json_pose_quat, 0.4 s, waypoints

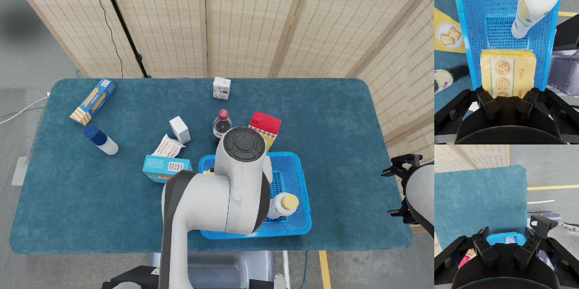R 385 -406 299, 0 0 -100, -100 -3 0, 84. L 380 -17 179, -2 2 -100, -99 -13 1, 78. Camera 245 10 848, 36 2 -93, 11 -99 2
{"right": {"position": [0.385, -0.406, 0.299], "rotation": [0.001, 0.717, -0.697, 0.000], "gripper": 0.084}, "left": {"position": [0.380, -0.017, 0.179], "rotation": [0.003, -0.751, 0.660, 0.015], "gripper": 0.078}}

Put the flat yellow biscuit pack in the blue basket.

{"right": {"rotation": [0.001, 0.716, -0.698, 0.000], "gripper": 0.085}, "left": {"position": [0.395, -0.051, 0.074], "rotation": [-0.001, -0.758, 0.652, -0.003], "gripper": 0.038}}
